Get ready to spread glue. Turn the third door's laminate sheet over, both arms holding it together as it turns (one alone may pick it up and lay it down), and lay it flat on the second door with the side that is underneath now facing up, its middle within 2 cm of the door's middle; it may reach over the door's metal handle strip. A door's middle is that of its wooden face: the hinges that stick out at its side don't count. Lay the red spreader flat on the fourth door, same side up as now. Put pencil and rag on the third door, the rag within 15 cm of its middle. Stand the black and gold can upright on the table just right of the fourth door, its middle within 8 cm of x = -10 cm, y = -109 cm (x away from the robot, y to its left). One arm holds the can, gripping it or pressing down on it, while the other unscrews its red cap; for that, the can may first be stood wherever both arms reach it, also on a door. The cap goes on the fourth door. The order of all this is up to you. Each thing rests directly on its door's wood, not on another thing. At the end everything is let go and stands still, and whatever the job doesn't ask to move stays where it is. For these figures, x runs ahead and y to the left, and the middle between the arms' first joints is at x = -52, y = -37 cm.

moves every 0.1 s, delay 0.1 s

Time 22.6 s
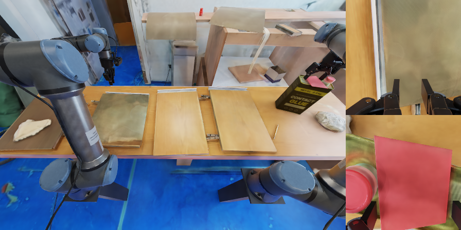C554 R713634405500600499400500509087 L393658433494596474496473404027

R500503500
R500500500
hold
R500499500
hold
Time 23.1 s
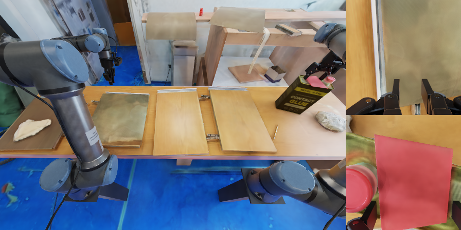C554 R713634405500600499400500509087 L393658433494596474496473404027

hold
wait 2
R500499500501500500478
R500499500501500500478
R500499500501500500478
R500500500500500500489
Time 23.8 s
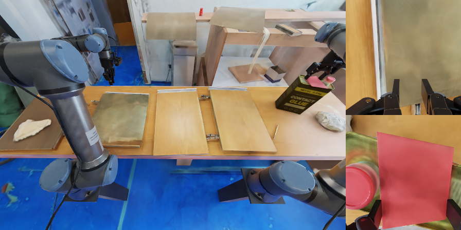C554 R713633406501600500400501509077 L393658433494596474496473404027

R500500500500500500489
R500498500500500500489
hold
hold
hold
